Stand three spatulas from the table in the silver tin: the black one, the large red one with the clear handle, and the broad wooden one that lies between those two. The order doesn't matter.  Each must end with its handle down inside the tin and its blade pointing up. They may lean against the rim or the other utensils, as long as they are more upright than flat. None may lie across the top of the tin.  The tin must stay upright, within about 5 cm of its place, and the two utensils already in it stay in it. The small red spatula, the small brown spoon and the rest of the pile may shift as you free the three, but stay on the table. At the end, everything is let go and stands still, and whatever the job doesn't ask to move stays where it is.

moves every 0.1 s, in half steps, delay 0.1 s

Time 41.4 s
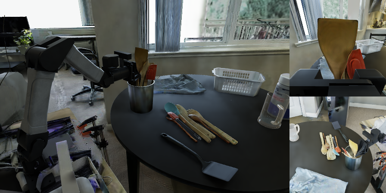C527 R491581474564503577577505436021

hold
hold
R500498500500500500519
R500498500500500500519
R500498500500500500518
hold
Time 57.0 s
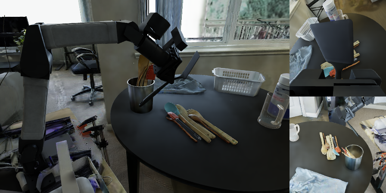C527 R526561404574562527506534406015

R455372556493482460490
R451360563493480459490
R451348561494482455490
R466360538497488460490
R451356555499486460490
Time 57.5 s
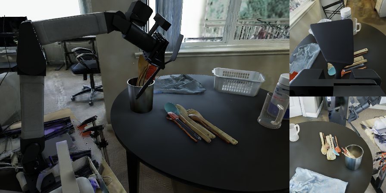C527 R518550419577554534525523406015

R440356564499484460490
R453372543499490466490
R451388547500490471490
R457410540497492474490
R458422544494494477490
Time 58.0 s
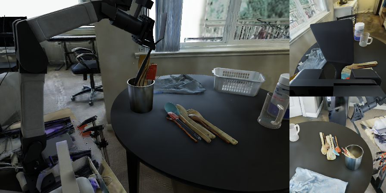C527 R510535434581541542539516410015

R467438534495496482490
R469452550494494484490
R473466553494494486490
R473468565492494483490
R474468549496494486490
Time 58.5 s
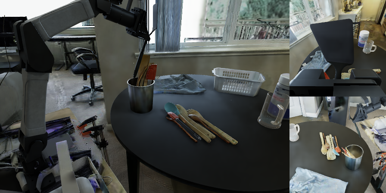C527 R504529445582535546546509412015

R477472552496494484490
R485474552499496483490
R489476568500494479490
R494470557503496482490
R496470557505494481490
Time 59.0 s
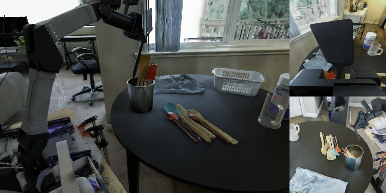C527 R500535458580535548552500414015

R503462549510496480490
R506458543510498480490
R506460543512498480490
R503464540509498484490
R502460530510498486490
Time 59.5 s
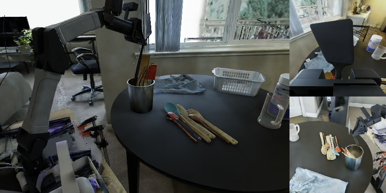C527 R500539467580533550554496416015

R502454523510498486490
R501450519513500485490
R500446521513500485490
R500450523513498485490
R501458525512498487490
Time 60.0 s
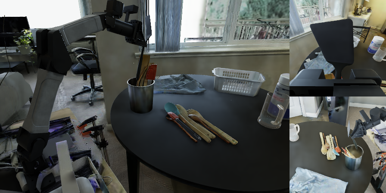C527 R501541471580532551555494417015

R502462523510498488490
R501460519510498488490
R498456514511500491490
R495450511512500489490
R495446509513500489490
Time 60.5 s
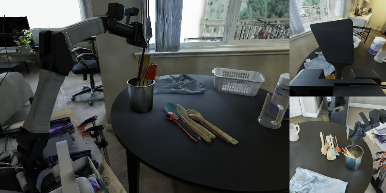C527 R502543473580532552556493418015

R496446507513500489490
R496448507511500491490
R496452505511500491490
R497460503508500494490
R498484499
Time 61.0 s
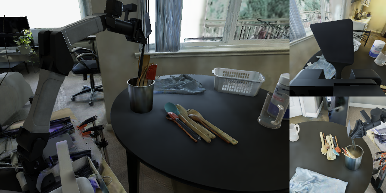C527 R501538475581526553556495417015

R499494496
R499506496
R499508496
R499508496
R499508496
R499508496
R499508496
R499508498
R499506498
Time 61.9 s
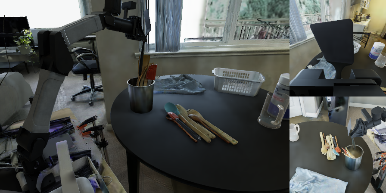C527 R501535475581524553556496417015

R501506498
hold
hold
hold
hold
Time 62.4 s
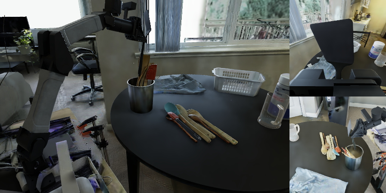C527 R501536474581525553556495417015

R495520496505498504490
R490540493510496507490
R482564491512494510490
R479550494517492505490
R484508499526492497490
R485490500529490492490
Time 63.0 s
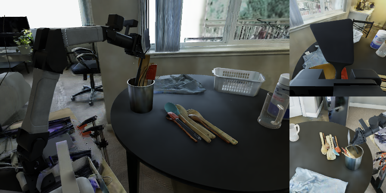C527 R499556472578537550557492418015

R487488501532490490490
R487496501529490492490
R489508501525492493490
R489518501523492494490
R492506500523492494490
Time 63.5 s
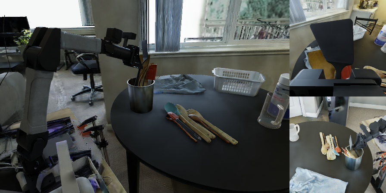C527 R495571470576537554560494420015

R492498500523492494490
R494488500523492494490
R492488500520492495490
R494492498518494497490
R494490498515494498490
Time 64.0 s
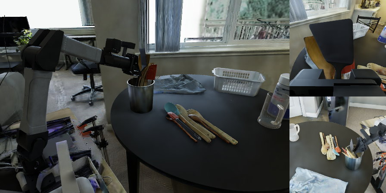C527 R494579469575535557561496421015

R494490498513494498490
R494490498513494498490
R493492496511494499490
R493496496511496499490
R493496494511496499490
